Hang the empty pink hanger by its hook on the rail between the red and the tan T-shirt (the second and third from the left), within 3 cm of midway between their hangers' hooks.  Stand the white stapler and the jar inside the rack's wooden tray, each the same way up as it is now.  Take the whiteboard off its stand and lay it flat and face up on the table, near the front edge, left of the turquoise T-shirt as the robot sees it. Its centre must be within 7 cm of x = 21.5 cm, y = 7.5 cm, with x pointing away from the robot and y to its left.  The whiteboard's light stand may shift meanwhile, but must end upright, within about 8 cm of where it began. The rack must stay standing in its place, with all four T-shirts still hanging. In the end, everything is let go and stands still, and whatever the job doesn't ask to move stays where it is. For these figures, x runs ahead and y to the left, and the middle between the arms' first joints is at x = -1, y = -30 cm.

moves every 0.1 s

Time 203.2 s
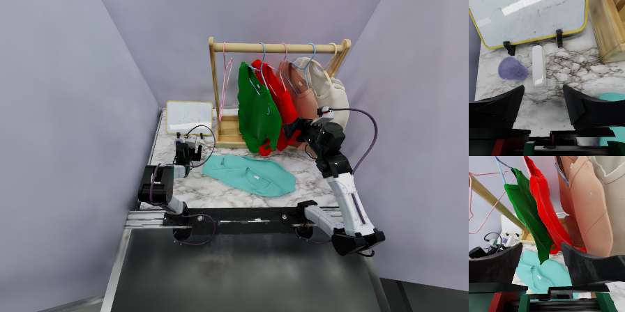C561 R564649375475517595592536518090 L434729389500548588598517490090

R490496500502505498460
R480492501505510496460
R466490499506511495463
R464487501508514495489
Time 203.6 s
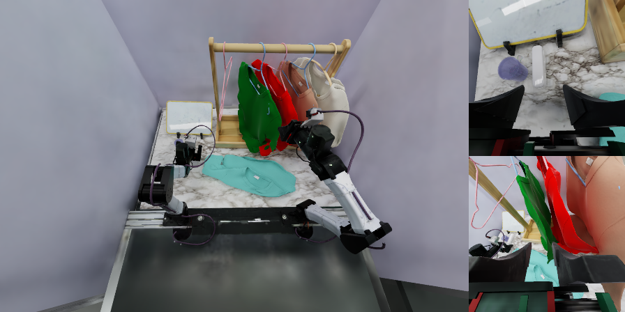C561 R553650372474517595593532520046 L434729389500548588598517490090

R464483504510518494493
R462477503512519494500
R454471501513520494500
R449465500514521495500
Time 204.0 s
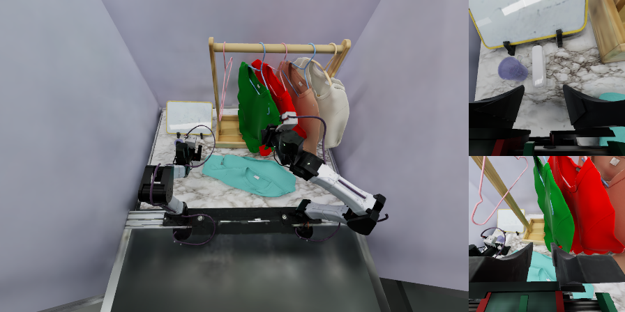C561 R533651371482514597597520515042 L434729389500548588598517490090

R443463498515521496500
R441466497514521495500
R440469495513520495500
R439469494512519495500
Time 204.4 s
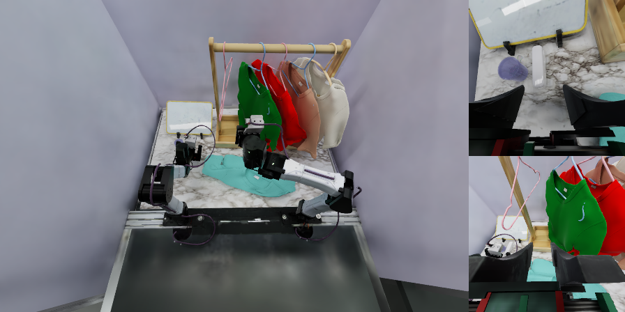C561 R508646369494503600599509506042 L434729389500548588598517490090

R444471493510518496500
R449473492509516496500
R457477493507513497500
R462480493506510497500
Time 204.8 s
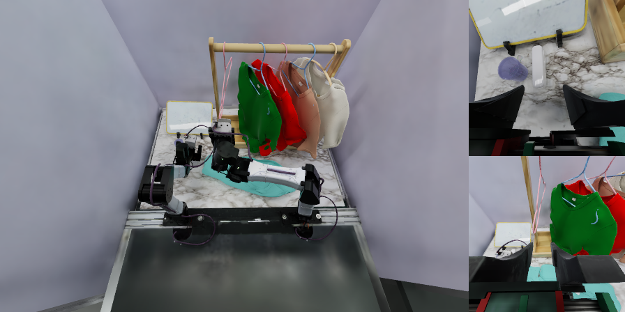C561 R488643367506494600600502494042 L434729389500548588598517490090

R476483505504507498500
R488484516503504500500
R499486516
R503486512
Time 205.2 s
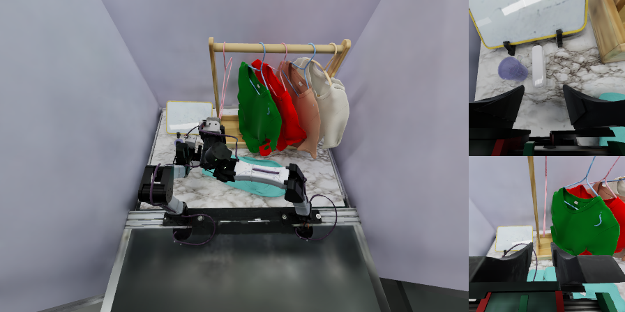C561 R483641369511492599599503490042 L434729389500548588598517490090

R501492508
R498496504
R497497503
R497497503
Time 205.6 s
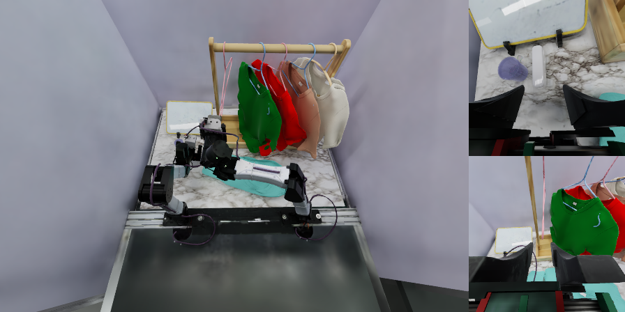C561 R484640370511492599599503489042 L434729389500548588598517490090

R497497503
R497498503
R498499503
R498500502
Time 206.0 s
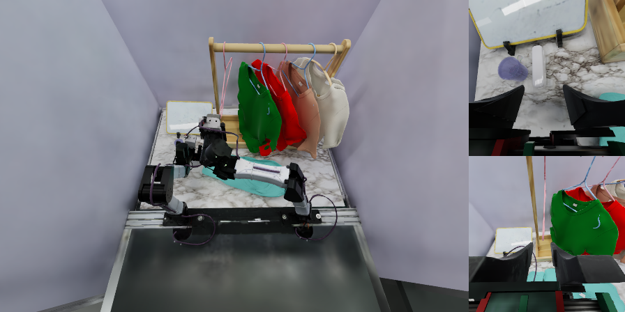C561 R483639370511491599599502489042 L434729389500548588598517490090

hold
hold
hold
hold
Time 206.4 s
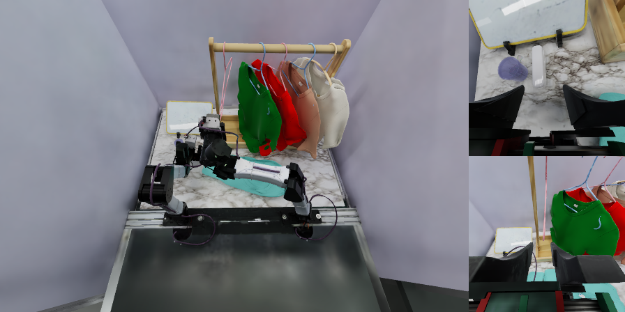C561 R483639371510491599600501490042 L434729389500548588598517490090

hold
R498500512499500500500
R496501525499499499500
R497501537
R500503543
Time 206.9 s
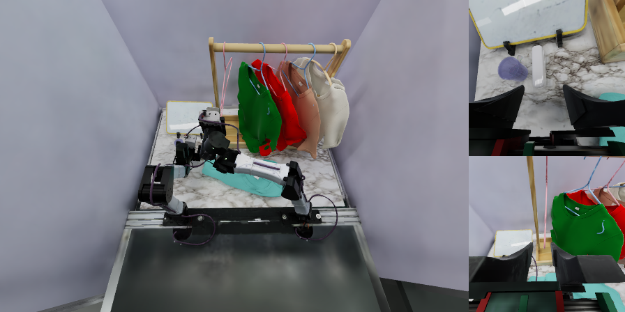C561 R483638378511491599599501489042 L434729389500548588598517490090

R500505543
R499504542499498499500
R501501540
R504498539500500501500
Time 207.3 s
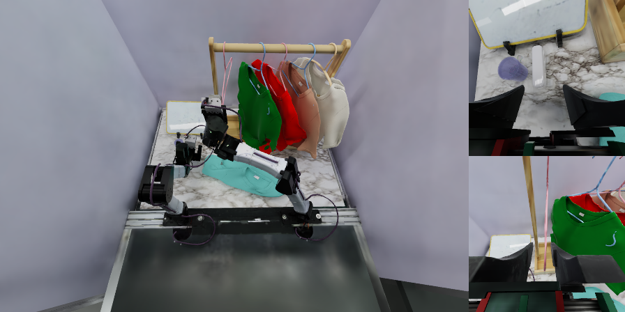C561 R484637392511491599599500489042 L434729389500548588598517490090

R503499525
R501500512
R497503501
R497501497
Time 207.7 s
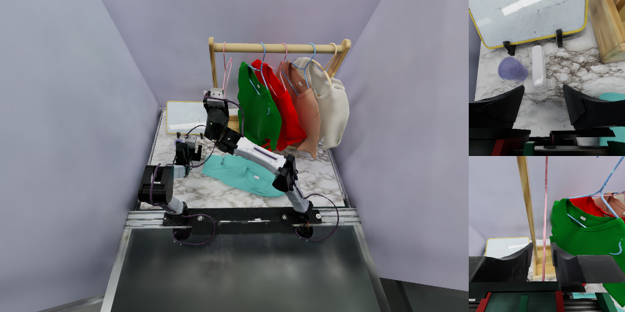C561 R485637398512491599599500488042 L434729389500548588598517490090

R498500497
R498500497
R499500497
R499500497
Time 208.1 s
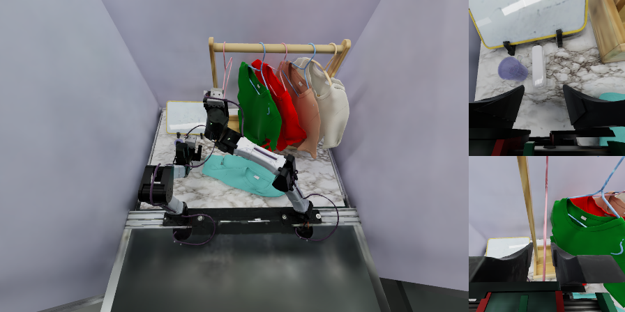C561 R485637398511491599599501489042 L434729389500548588598517490090

R499500497
R499500497
R499500497
hold
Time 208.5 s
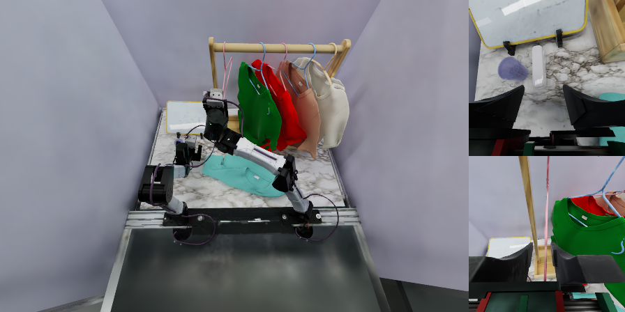C561 R484637398511491599599501489042 L434729389500548588598517490090

hold
R503500500
R503500500
R502500500
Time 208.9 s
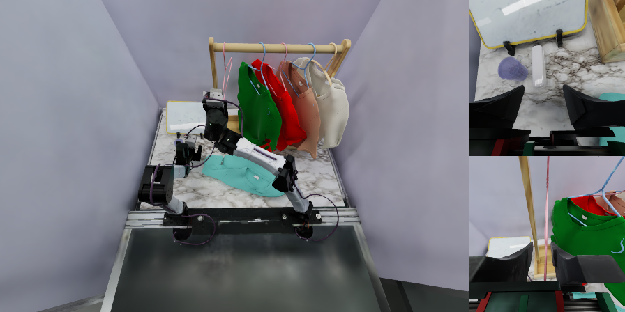C561 R484637397511491599599501489042 L434729389500548588598517490090

R502500501
hold
hold
R503499500500500500460
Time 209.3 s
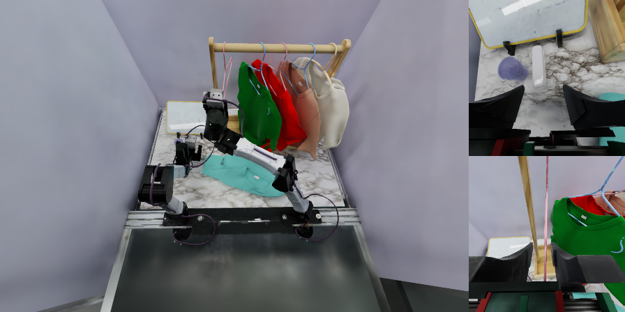C561 R485637397511491599599501489036 L434729389500548588598517490090

R504500500500500500460
R505500500500500500470
R506499500
R507497499
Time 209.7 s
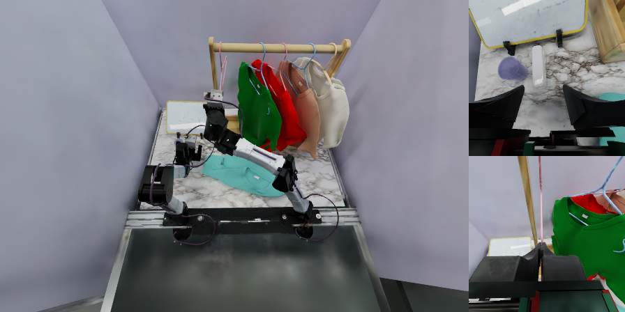C561 R484638398511491599599503489004 L434729389500548588598517490090

R508497499
R509490498498495498497
R510483498498491497497
R514475495498488497497
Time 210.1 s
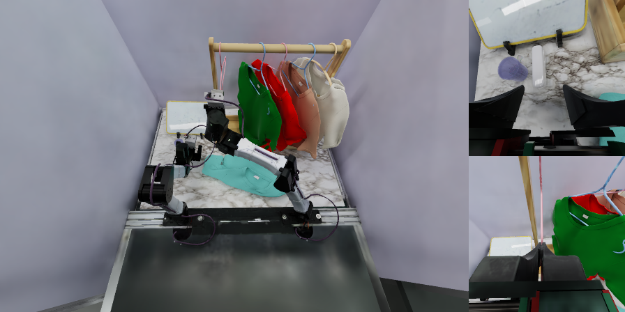C561 R484638397508492599600502492004 L434729389500548588598517490090

R516468494499485498497
R520463493499484499497
R523461493500484501497
R522463491501485502497
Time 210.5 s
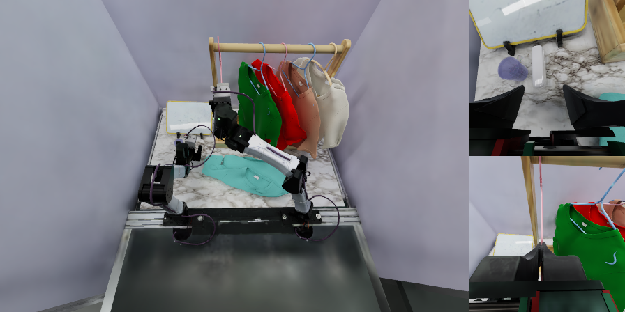C561 R489630395496493600600500504004 L434729389500548588598517490090

R519468489501486502497
R519474482501486502497
R521479475502485502497
R527485468502485502497
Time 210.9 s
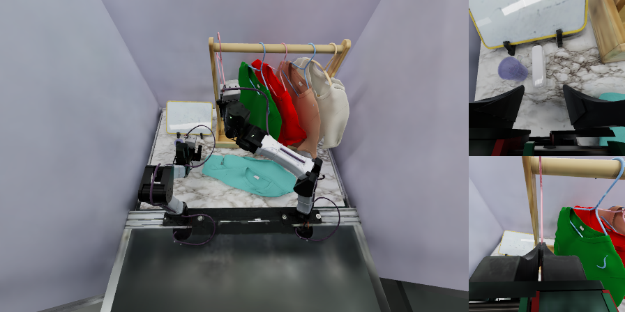C561 R493627391484494599599499516004 L434729389500548588598517490090

R531482464503485503497
R533480466505487506497
R532481470506488507497
R531486475507488507497
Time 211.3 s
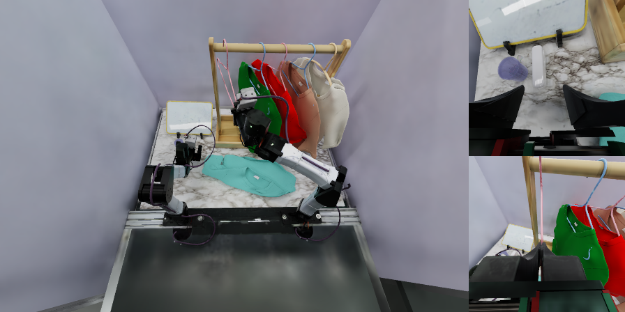C561 R503626381474494596596499526004 L434729389500548588598517490090

R530489478507489507497
R531491480508489507497
R532491480508490508497
R533491478510489508497
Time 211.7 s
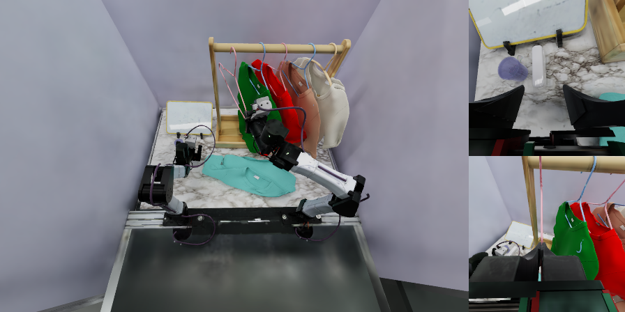C561 R513630375466491594594500534004 L434729389500548588598517490090

R533491477510489509497
R533492476511489509497
R532492476512489509497
R532494476513490509497
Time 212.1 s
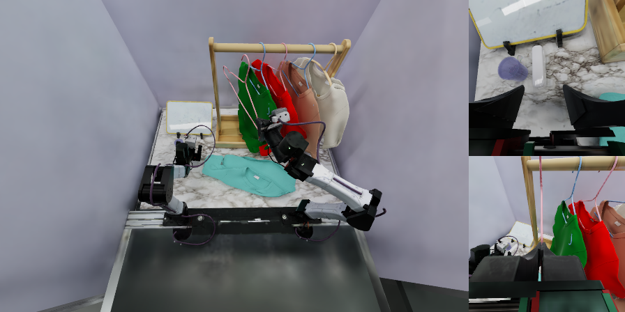C561 R524633369460484590591502541004 L434729389500548588598517490090

R531496475513490510497
R531497475514490510497
R531497474515490511497
R531497474517491511497
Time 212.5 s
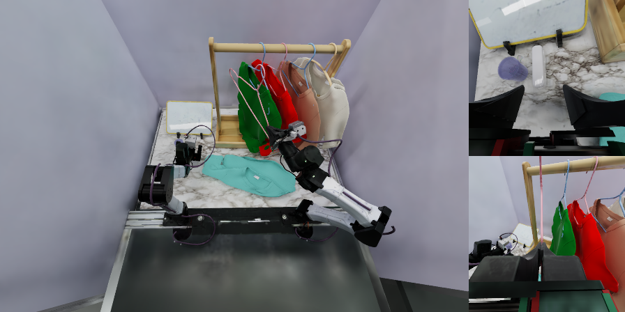C561 R535638363456474586589503546004 L434729389500548588598517490090

R530498472518491512497
R531497472519492512497
R532496472520493512497
R535493473522495512497
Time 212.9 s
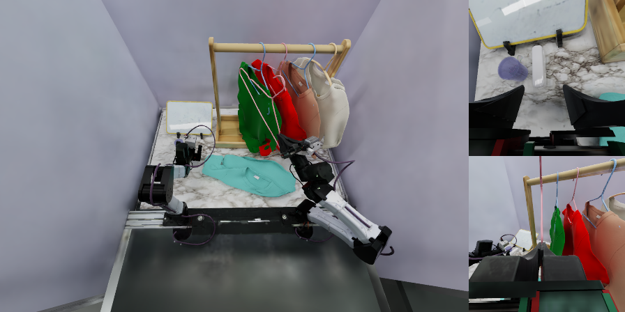C561 R547642357457459580587505549004 L434729389500548588598517490090

R535492474523497512497
R534491477523499510497
R532490480522500509497
R530487483520501507497
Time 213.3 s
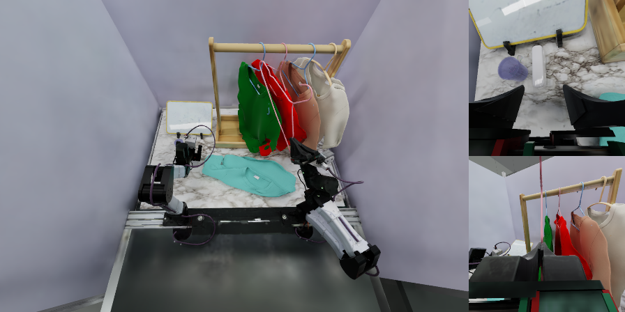C561 R560643353467441574589506545004 L434729389500548588598517490090

R528487485518502505497
R525488488514503503497
R524489489512503502497
R525493494508505500497
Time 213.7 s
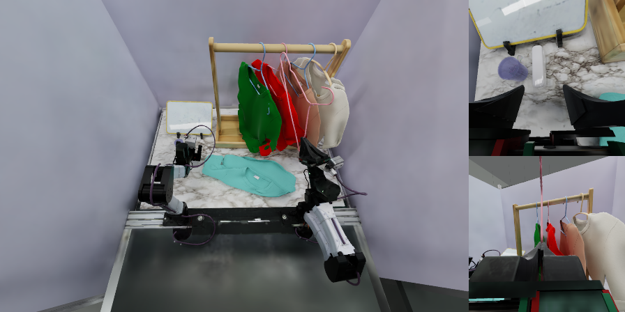C561 R571641352476432569593505537004 L434729389500548588598517490090

R527498499505507499497
R517501500502504499497
R506503501
R497503500500497499497
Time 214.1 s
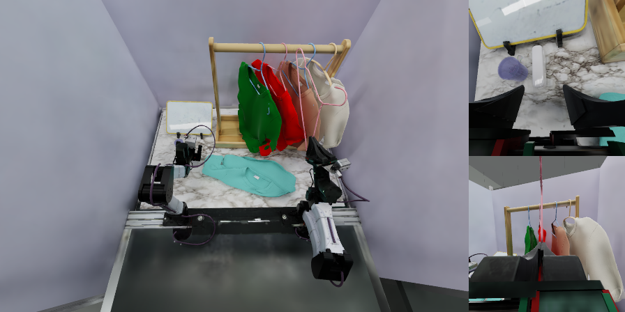C561 R577640352480430568595503531004 L434729389500548588598517490090

R496503500500497499497
R497504501
R499504501
R499504501
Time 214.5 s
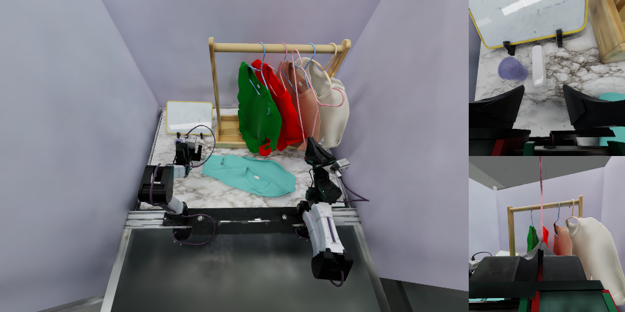C561 R576641352478430568594502533004 L434729389500548588598517490090

R500502501
hold
hold
hold
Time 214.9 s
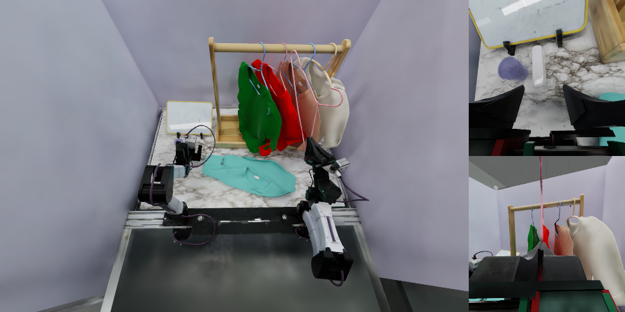C561 R576641352477430568594502534004 L434729389500548588598517490090

hold
hold
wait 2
R502501498500497500497
R504502496500494499497
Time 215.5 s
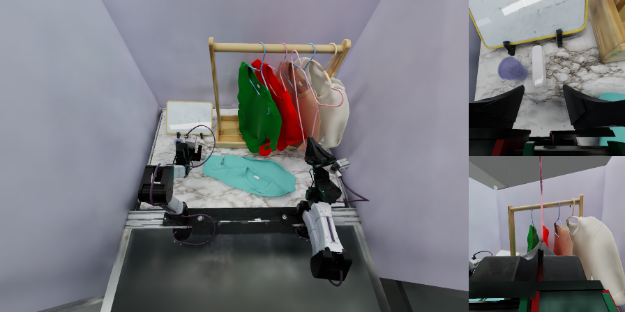C561 R577641352478430568594502533004 L434729389500548588598517490090

R509507499496493498497
R509512502492492498497
R506512504488492496497
R503511504485492495497
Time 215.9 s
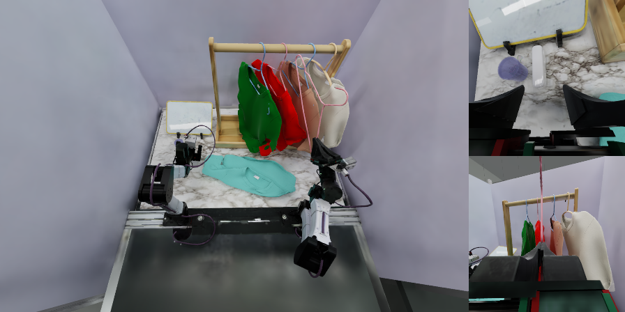C561 R584645354477436573594503533004 L434729389500548588598517490090

R501503505485494494497
R501494507486496493497
R500487509487496494497
R501488512487497495497
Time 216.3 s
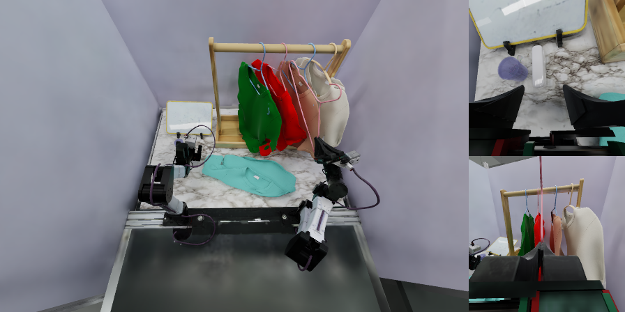C561 R585644355470446579594500535004 L434729389500548588598517490090

R502490514487498497497
R502490515488498498497
R502489515489499498497
R501488516490499498497
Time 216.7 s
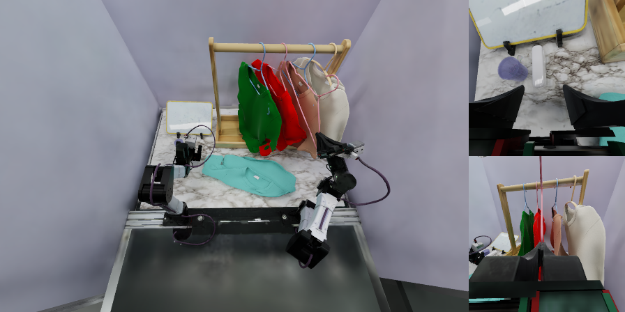C561 R585641359468455583593502537004 L434729389500548588598517490090

R500488517490499498497
R498488516491498498497
R497487516491498498497
R497487516492499497497
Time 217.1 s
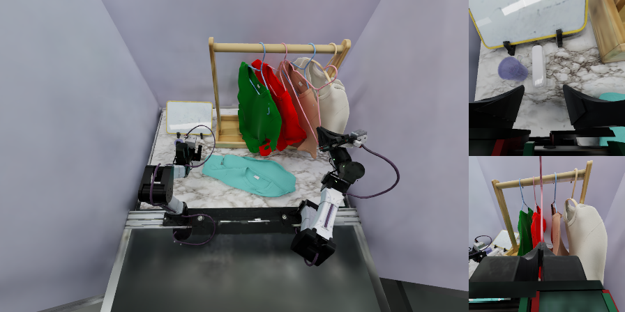C561 R586638364466463586592505538004 L434729389500548588598517490090

R496486516492499497497
R496486516492499496497
R497487517492500496497
R496485516493500496497
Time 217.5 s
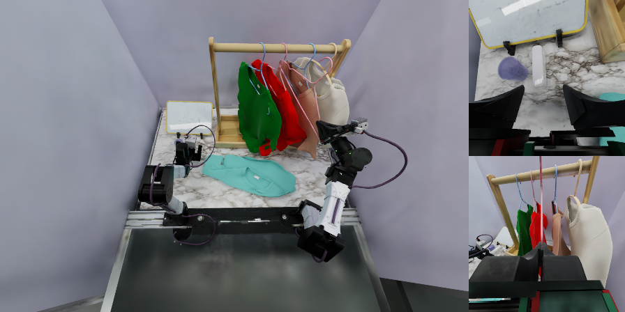C561 R585635370463472588591507541004 L434729389500548588598517490090

R495485516494501496497
R496485517494502496497
R497485518494502496497
R497484518494503495497
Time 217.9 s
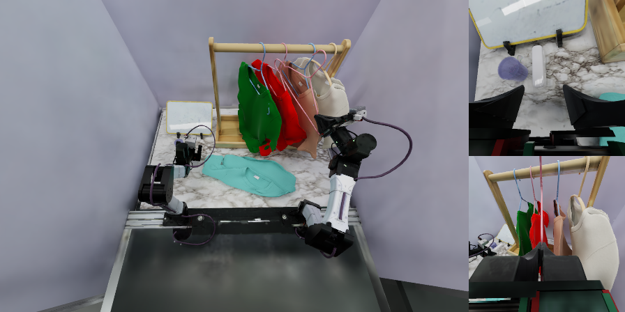C561 R583632375460479589590508542004 L434729389500548588598517490090

R497484518494503495497
R495484517494503495497
R495484516495503494497
R495484516495503494497
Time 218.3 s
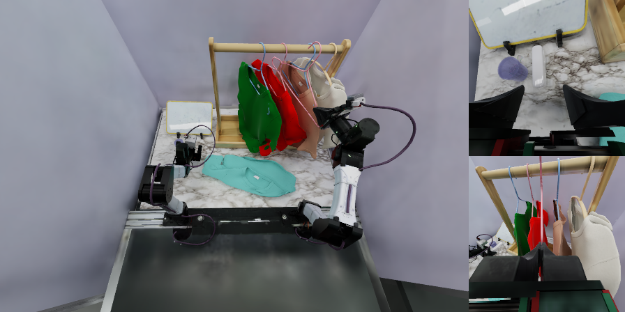C561 R581628381459486590590508542004 L434729389500548588598517490090

R493484518496503494497
R492484521498503495497
R490485522500502496497
R490486523502502497497
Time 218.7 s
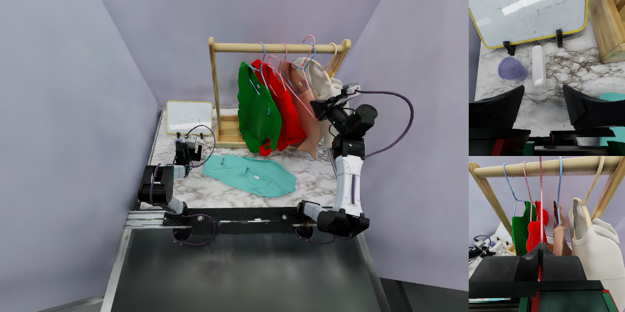C561 R578626389459491591590508542004 L434729389500548588598517490090

R490486522504502497497
R488484521505502497497
R489486517507502497497
R490486514508502496497
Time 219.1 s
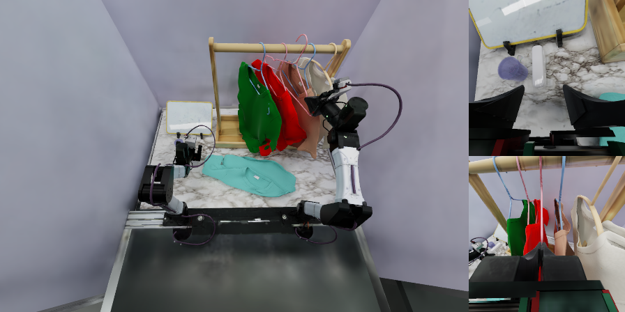C561 R575628396459494591590510542004 L434729389500548588598517490090

R493491510509502496497
R493497508509501496497
R494504508508501497497
R494511507506500497497
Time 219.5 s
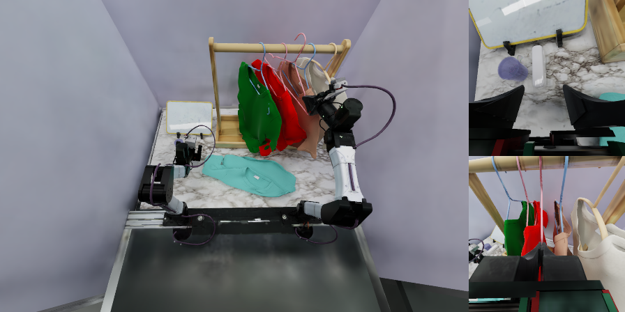C561 R574630398459491591591507542004 L434729389500548588598517490090

R494513504504500498497
R496511502504500498497
R496511500504501498497
R496512499503501498497
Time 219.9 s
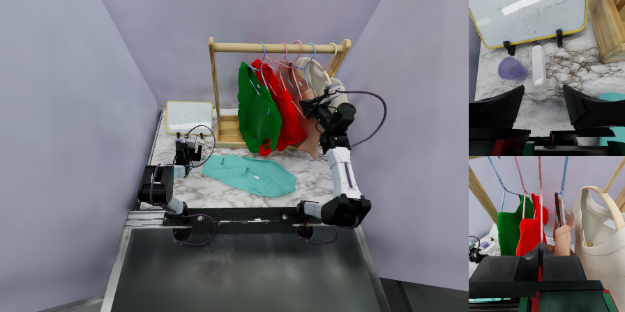C561 R573638400459492591591507542004 L434729389500548588598517490090

R496506497503501498497
R496499496503501498497
R497496496502501498497
R497496496
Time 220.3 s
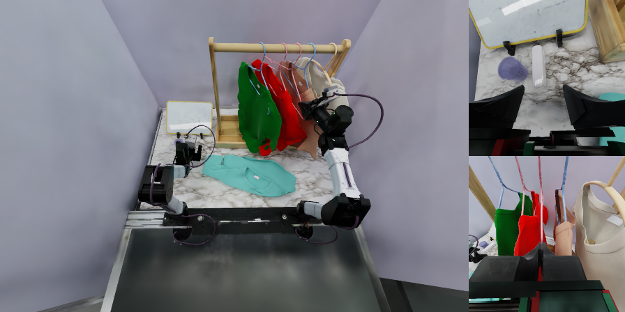C561 R573640400459491591591507542004 L434729389500548588598517490090

R497496496
R497496496
R497496496
R497496496
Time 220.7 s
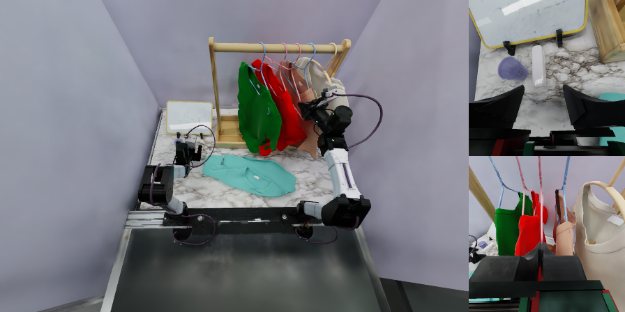C561 R573639400459491591591506541004 L434729389500548588598517490090

R499496497
R499496498
R499497499
R500498499
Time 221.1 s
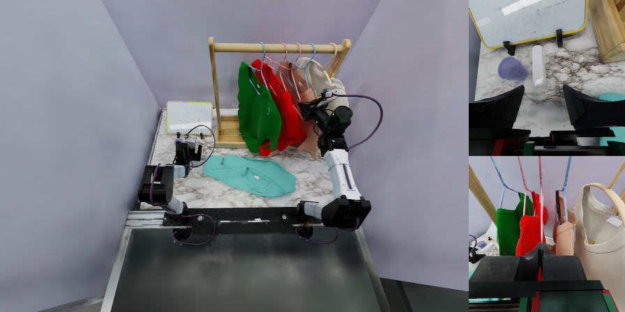C561 R572639399460491591591505541004 L434729389500548588598517490090

R499498499
R499498499
R499498499
R499498499
R499498499
R499498499
R500498500
R500498500
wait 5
R500498500501500500517
R500498500501500500517
R500498500501500500515
hold
